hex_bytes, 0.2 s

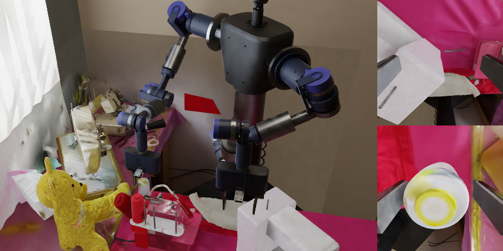R -198 1276 1410, -2 100 -8, -94 1 35, 70. L 166 1025 1020, 0 100 -1, -97 1 22, 90. Camera 1359, 0 56 83, 100 0 0

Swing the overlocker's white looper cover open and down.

80E80372B7FE8067F739280080080080080080000D
